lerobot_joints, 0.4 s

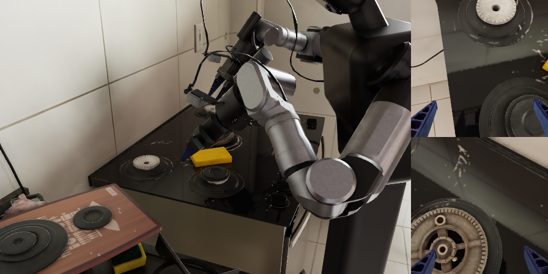R joints -2 -76 -19 -131 -72 72 -68, 397 -330 123, 62 16 -76, 26 -97 0, 82. L joints -44 40 -22 -130 41 92 60, 434 69 107, 60 -36 -72, -52 -85 0, 95. Camera 372 920 521, 4 -91 -40, -100 -4 -1
{"right_j1.pos": -2.2, "right_j2.pos": -75.5, "right_j3.pos": -18.9, "right_j4.pos": -130.9, "right_j5.pos": -72.1, "right_j6.pos": 72.4, "right_j7.pos": -67.9, "right_grip.pos": 80, "left_j1.pos": -43.7, "left_j2.pos": 39.8, "left_j3.pos": -21.7, "left_j4.pos": -129.9, "left_j5.pos": 41.3, "left_j6.pos": 92.2, "left_j7.pos": 59.7, "left_grip.pos": 92}

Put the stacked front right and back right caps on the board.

{"right_j1.pos": -2.2, "right_j2.pos": -75.5, "right_j3.pos": -19.0, "right_j4.pos": -130.9, "right_j5.pos": -72.1, "right_j6.pos": 72.4, "right_j7.pos": -67.9, "right_grip.pos": 80, "left_j1.pos": -37.2, "left_j2.pos": 41.2, "left_j3.pos": -31.2, "left_j4.pos": -139.7, "left_j5.pos": 37.7, "left_j6.pos": 89.4, "left_j7.pos": 57.4, "left_grip.pos": 92}
